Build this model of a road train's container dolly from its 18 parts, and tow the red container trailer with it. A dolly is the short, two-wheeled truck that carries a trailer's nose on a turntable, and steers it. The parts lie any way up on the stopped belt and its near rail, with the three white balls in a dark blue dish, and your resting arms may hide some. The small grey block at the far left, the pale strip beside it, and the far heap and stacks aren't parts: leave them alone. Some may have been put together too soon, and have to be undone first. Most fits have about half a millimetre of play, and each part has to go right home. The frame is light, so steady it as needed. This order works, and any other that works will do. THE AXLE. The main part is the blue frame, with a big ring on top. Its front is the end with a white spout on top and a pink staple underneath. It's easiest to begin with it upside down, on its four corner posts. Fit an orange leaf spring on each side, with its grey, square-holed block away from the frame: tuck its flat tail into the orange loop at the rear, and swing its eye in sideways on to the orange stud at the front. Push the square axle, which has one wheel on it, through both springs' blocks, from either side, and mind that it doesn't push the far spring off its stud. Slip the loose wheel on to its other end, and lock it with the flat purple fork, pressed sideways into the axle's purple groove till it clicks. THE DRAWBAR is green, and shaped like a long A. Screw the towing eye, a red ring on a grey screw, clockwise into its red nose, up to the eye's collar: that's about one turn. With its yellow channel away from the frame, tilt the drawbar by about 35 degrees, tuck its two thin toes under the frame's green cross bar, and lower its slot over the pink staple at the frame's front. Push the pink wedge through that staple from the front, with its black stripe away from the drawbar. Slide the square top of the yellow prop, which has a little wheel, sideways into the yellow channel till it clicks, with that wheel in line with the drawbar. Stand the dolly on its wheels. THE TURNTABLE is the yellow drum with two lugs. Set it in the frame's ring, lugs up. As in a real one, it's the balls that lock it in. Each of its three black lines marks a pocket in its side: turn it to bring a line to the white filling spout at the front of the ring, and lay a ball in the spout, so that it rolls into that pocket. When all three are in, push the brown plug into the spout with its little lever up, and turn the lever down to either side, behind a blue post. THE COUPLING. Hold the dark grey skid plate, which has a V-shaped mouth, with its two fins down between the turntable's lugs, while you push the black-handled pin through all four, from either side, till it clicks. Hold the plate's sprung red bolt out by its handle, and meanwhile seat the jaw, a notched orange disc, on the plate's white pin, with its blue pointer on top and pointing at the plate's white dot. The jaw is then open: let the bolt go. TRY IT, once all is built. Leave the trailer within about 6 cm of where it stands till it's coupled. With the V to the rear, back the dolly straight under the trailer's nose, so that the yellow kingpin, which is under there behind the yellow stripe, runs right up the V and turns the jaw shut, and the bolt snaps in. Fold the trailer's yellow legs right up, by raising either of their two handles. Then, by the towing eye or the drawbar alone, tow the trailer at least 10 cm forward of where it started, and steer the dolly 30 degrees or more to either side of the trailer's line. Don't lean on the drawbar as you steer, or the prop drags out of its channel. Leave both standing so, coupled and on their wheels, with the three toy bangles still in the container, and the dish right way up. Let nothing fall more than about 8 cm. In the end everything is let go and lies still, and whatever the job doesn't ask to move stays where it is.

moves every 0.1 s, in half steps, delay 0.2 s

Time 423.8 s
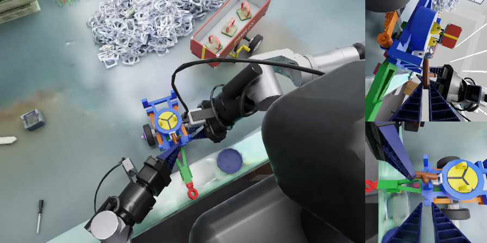C569 R506704315441577478467502594019e610633335 L498697308552517584480407531012e471661190

R495506497
R496502498
hold
hold
hold
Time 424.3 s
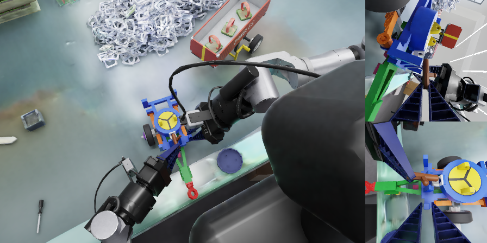C569 R505706315441577478467502594019e609634335 L498697308552517584480407531012e471661190

hold
hold
R500500500500500500481
R500500500500500500481
R500500500500500500491
R500500500500500500491
R500500500500500500491
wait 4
L500504500
L499510502
L499512502
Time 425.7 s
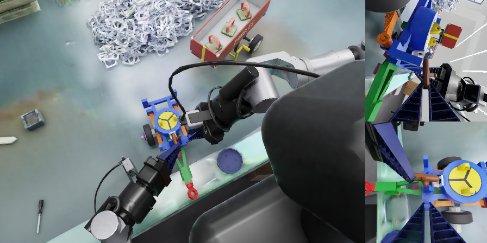C569 R505706315441577478467502594010e608634335 L498697308552516584480407531012e471661191

L499512502501500498490
L499512502
L496512503
L496506503
hold
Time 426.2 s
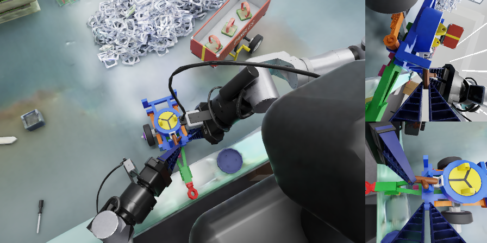C569 R505706315441577478467502594010e608634335 L498700308552516584479407531012e472662192

hold
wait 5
L500500500502498501490
L500502500
hold
hold
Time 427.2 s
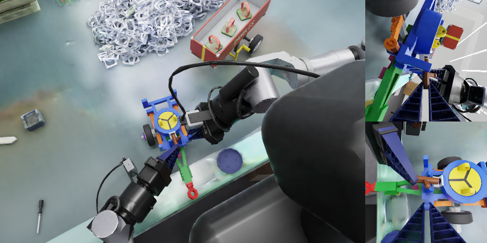C569 R505706315441577478467502594010e608634335 L498700308552515584479407530012e473662192

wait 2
L497502505
L497504510498498499490
L496504512
L496504512
L496506512
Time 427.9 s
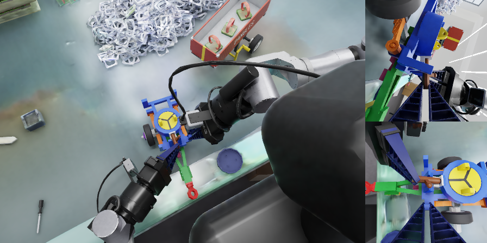C569 R505706315441577478467502594010e608634335 L498701309551516585478407530012e473663193

L496506512
L496506512
L495504513
L496504512
L498504508
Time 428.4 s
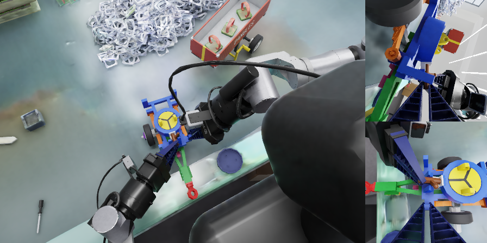C569 R505706315441577478467502594010e608634335 L497702312551516585478407530012e472664195

L498502504
L500500500
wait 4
L500502500495506513490
L499502502490510529490
L499502502489514535490
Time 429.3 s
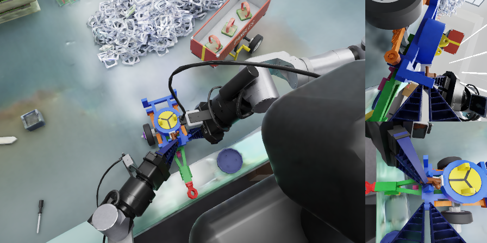C569 R505706315441577478467502594010e608634335 L497702312552519584482407532012e469662197

L499502502489514535490
L499502502492514534490
L500502500491514536490
L500502500489514535490
L499500497489516535490
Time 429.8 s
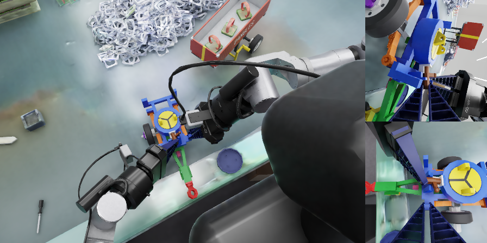C569 R505706315441577478467502595010e608634335 L497703312552543574514410542012e454654199

L500500496490516533490
L500500496490516533490
L500500496489514535490
L501498498489514535490
L503500499495510520490
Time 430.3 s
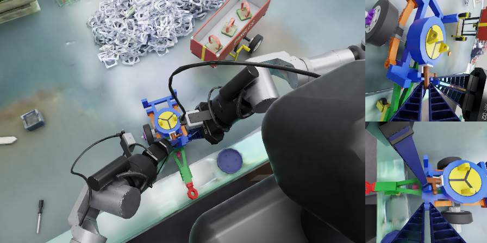C569 R505705314441577478467502594010e608634335 L496703311543565562545424547012e444647206

L503500499499504506490
hold
hold
hold
hold
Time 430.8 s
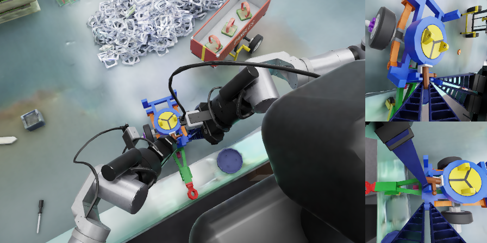C569 R505706314441577478467502594010e608634335 L496703311540570559553430547012e443648211

L502502496499504511490
L503502495500508522490
L503502495499506515490
L503502495
L503502495
L503502495
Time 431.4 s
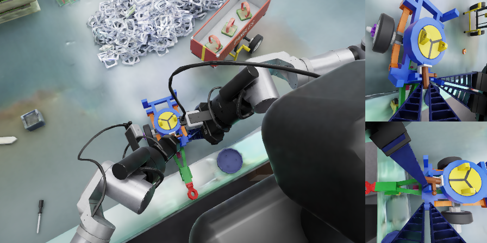C569 R505706314441577477467502594010e608634335 L496703311534574558562435545012e443648212

L503502495
L503502495
L503502495
L503502495
L503502495
L503502495
L503502495498500499514
L503502495498500499512
L502502496498500499508
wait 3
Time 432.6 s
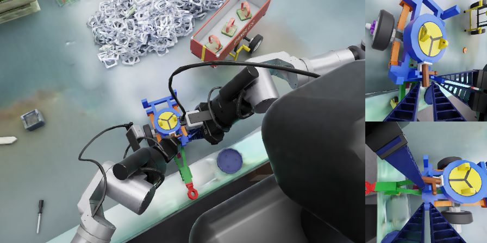C569 R505706314441577478467502594010e608634335 L497703311535574558562436545023e443648212

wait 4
L500498500500500500478
L500498500500500500478
L502500501500500500489
L502500501500500500489
L500500500500500500489
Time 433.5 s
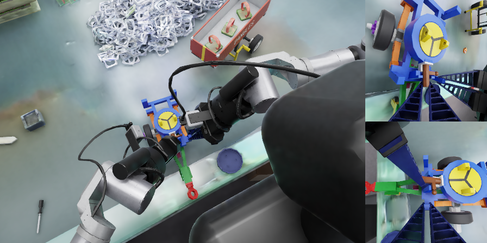C569 R505706315441577478467502594010e608634335 L497703310535574557561436546012e443648212

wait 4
L502498496
L503496495
L504496493
L504496493
L500500500
L500500500
hold
hold
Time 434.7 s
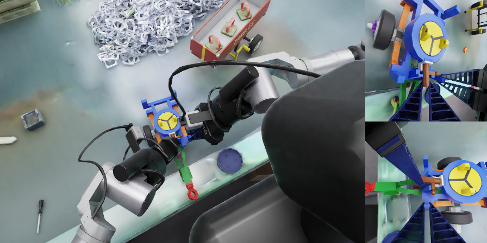C569 R505705314441577477467502594010e608634335 L497703310534574557561436546012e443648212

hold
L500500500496504512490
L498500499494508521490
L500500500492512525490
L500500500492512525490
L500500500495506515490
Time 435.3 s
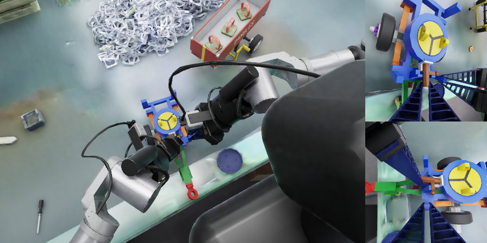C569 R505705314441577477467502594010e608634335 L496703310528580553571446545012e443649216

hold
hold
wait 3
L501500498500500500514
L501500498500500500512
L500500500500500500509
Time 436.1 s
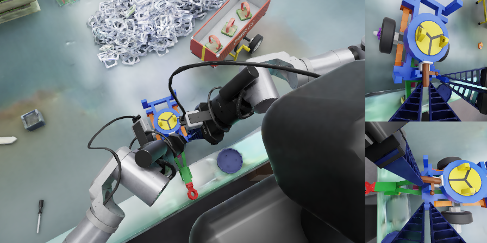C569 R505705314441577478467502594010e608634335 L496703310524583550575451545014e443649222

R500500496
R500500496
R500500496
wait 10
R498500499500500500518
R498500499500500500518
R499500502500500500514
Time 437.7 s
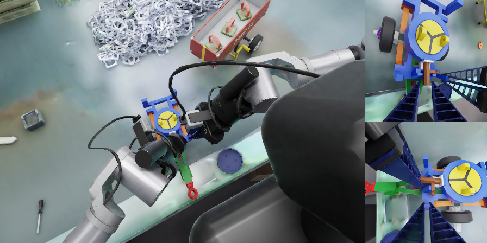C569 R505706315441577478467502594012e608634335 L496703310524583550575451545023e443649222

hold
hold
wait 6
R515478505 L495482488
R529460513 L489462477
R533450514 L489452472
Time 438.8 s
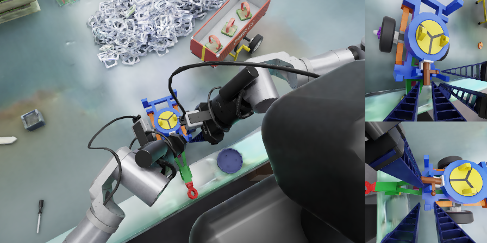C569 R506704315441578477467503594026e610632335 L496703309524583550575452545023e442647221

R534450513 L489452472
R529466514499506493536 L466470469498508508500
R522482518497512487536 L446486466496516516500
R518488518496512487523 L437494466495516518500
R526490529496514487505 L439494465495516518500
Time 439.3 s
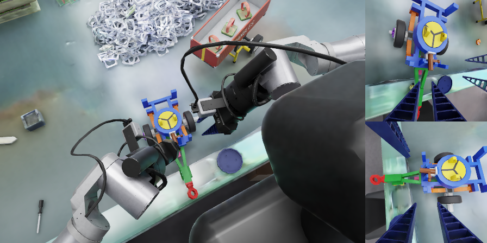C569 R514695319444580479472505596057e616624337 L488694301522585547580457541023e436638215

R533490537497514485500 L439494465495516520500
R535492538497514485500 L441492466493514519500
R536492540497514487500 L441492466494516517500
R540494545497516485500 L438494464494516517500
R542494546497516485500 L436496463492514516500
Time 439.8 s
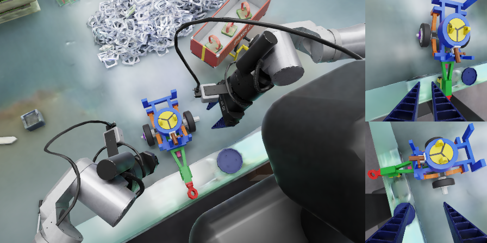C569 R523693327452586482485512598062e617619338 L472693292514590540592473529023e431623209

R539496547498516486500e511494496 L438496464492516516500
R544498547498516486500e511496496 L437494466491516518500
R541500543497516487500 L438494464491516518500
R544500547498516486500 L438494464492516516500
R544500547498516486500 L436496463490516515500
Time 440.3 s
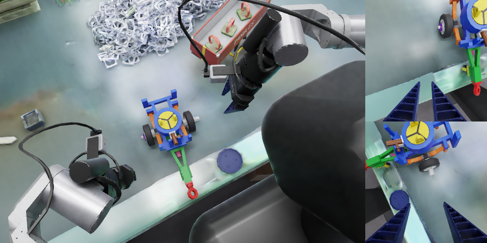C569 R534692339462591486500515599062e620616338 L456691283505595532598490515023e430608204

R542498546498516486500 L436496463490516515500
R525498526485550486500 L463498479494508508500
R507500508472584488500 L490500493
R500502500470592489500
R500502500470592489500
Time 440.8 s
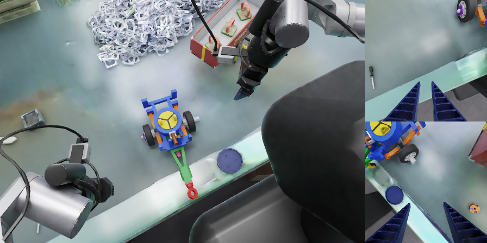C569 R542692347469594489541524588062e621614337 L445691276499597526600500505023e431598201

R498500499470592489500e504518496
R500502500470594489500e508520493
R499502497469592491500
R501502498470592489500
R502502501468594488500
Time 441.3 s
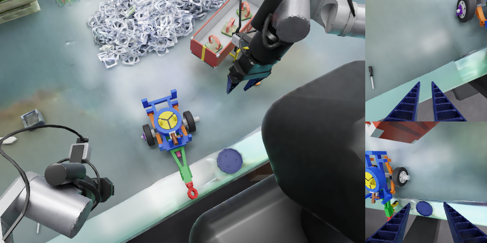C569 R541692347469594489593533516062e622616337 L445691276499597526600500505023e430598201

R501502498470592489500
R503502499470592489500
R501500498470592489500
R521500520484560487500e511504492
R542502541496526487500e506502496
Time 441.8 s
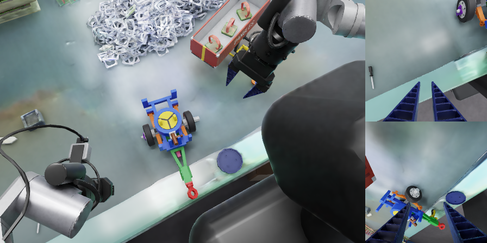C569 R541692347469594489569514429062e625615335 L445691276499597526600500505023e430598202

R550502552498520486500
R531502531500512491500
R529506531502512492500
R542514541500516487500
R554516552500520482500
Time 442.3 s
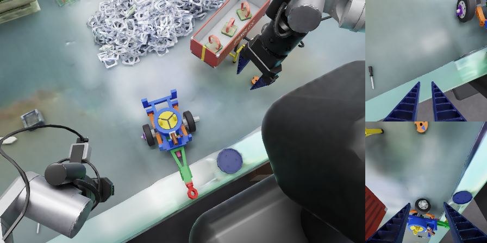C569 R550692357477597492558507419062e626614335 L445691276499597526600500505023e430598202

R547524549501518485500
R544534545503518486500
R545538540503518486500
R538548535502518487500
R532560530501516489500
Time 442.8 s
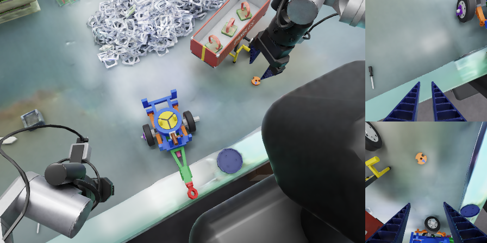C569 R563699370489599497544502410062e624616336 L445691276499597526600500505023e430598202

R527560522501514489500
R519540512499510493500
R509534505500508496500
R509536505500506496500
R509536500500504496500
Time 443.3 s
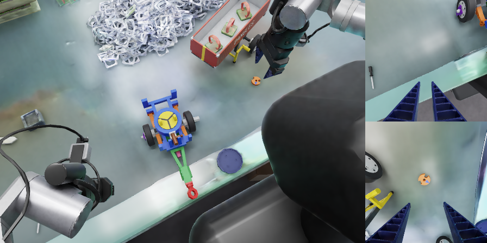C569 R568710376496600500534501406062e621620336 L445691276499597526600500505023e430598202

R507530504500504496500e493524496
R504526500499504497500e493524496
R503520499
R504514502501504498500
R502514501
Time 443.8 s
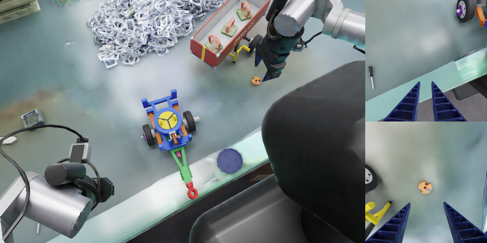C569 R570717376499600500531500405062e618625336 L445691276499597526600500505023e430598202

R503516499
R505516498499502497500
R504514497
R501508498
R501504498
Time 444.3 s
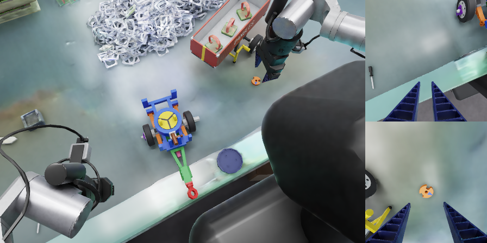C569 R570720377500600500529500404062e617626336 L445691276499597526600500505023e430598202

hold
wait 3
R496522498
R496536500
R499534497
R502526501
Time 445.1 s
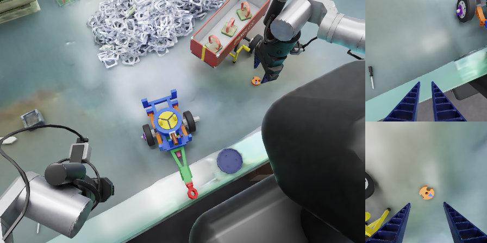C569 R569723377500600500529500404062e616628336 L445691276499597526600500505023e430598202

R500524500
R503522499
R503518499
R503516499
R503514499
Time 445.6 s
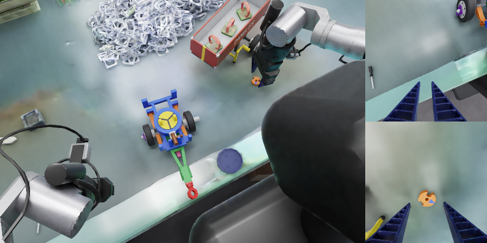C569 R569729377500600500529500404062e613631335 L445691276499597526600500505023e430598202

R503514499
R503514499
R503512499
R503506499
R503504499
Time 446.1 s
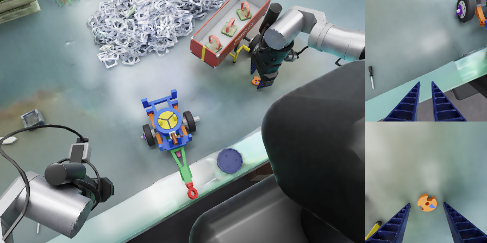C569 R569732377500600500529500404062e612632335 L445691276499597526600500505023e430598202

R503504499
R503504499
R503504499
R503504499
R503504499
R503504499
R504504497
R504504497
R504504497
R504502497
R504502497
R504502497
R503502499
hold
R503502499
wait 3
R503502499499500502460
R503502499499500502460
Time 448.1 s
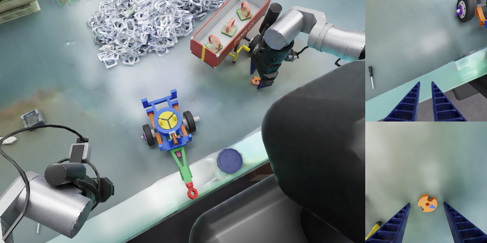C569 R569732377500600500529500404063e612633335 L445691276499597526600500505023e430598202

R503502499500500500460
R503502499500500500468
R503502499500500500468
R503502499500500500468
hold
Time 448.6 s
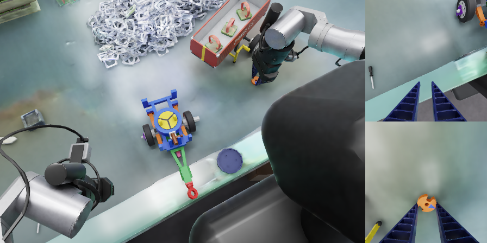C569 R569732377500600500529500404033e613632335 L445691276499597526600500505023e430598202

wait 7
R500472496
R499444493
R480450472
R461472449502496501490
R462486438500492500490
R468492439498492499490
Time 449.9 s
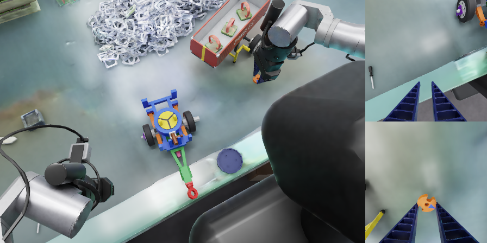C569 R565724372500600501528501404033e617629335 L445691276499597526600500505023e430598202

R466494438500494500490
R464498435499494502490
R465498433497494501490
R464496435498494499490
R460496433500494500490e490524493
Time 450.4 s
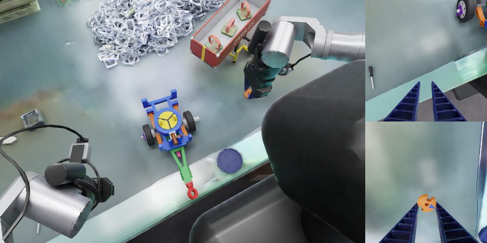C569 R557723356500600500532500405033e618630334 L445691276499597526600500505023e430598202

R461496435499494502490e488526492
R460496433498494504490
R462494438499494502490
R463496432498492499490
R463496436500494500490
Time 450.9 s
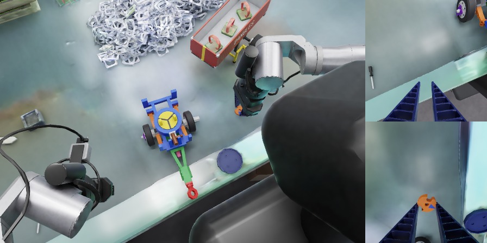C569 R547722340499600500536500407033e614635333 L445691276499597526600500505023e430598202

R461496435499494502490
R463496436500494500490
R463494436500494500490
R463494436499494502490e464534486
R462496438500494500490e463534484
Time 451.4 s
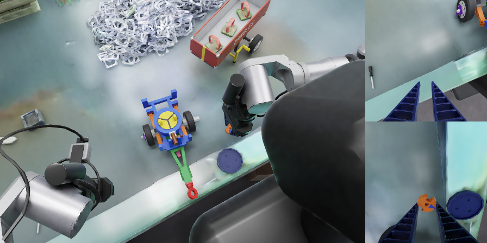C569 R538722323500600499539500408033e606641331 L445691276499597526600500505023e430598202

R462496434499494502490
R463496436499494502490
R465496437500494500490
R464496439500494500490
R465496437500494500490
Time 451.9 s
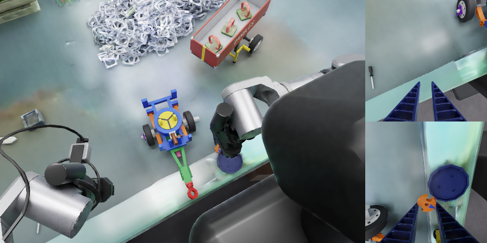C569 R528721307499600499543500410033e596648328 L445691276499597526600500505023e430598202

R468500443
R473504452500496500490
R480506465e463496497
R482506473500496500490e467490503
R488502483
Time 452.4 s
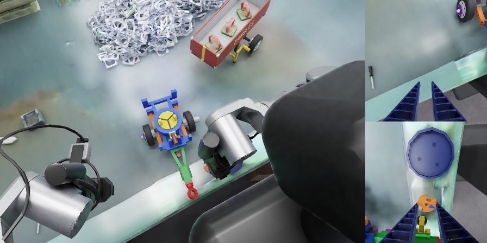C569 R521722293499600499546500411033e585652324 L445691276499597526600500505023e430598202

R496510491
R498516499
R500518500
R501514498e496494504
R501512498e495492506
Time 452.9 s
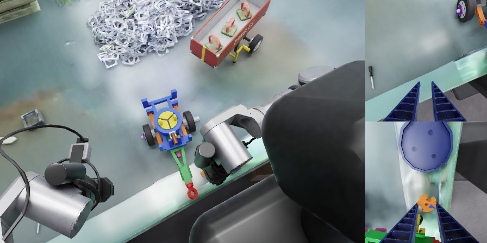C569 R519725291499600499547500412033e582651324 L445691276499597526600500505023e430598202

R501512503
R501512503
R502510501
R501506498
hold
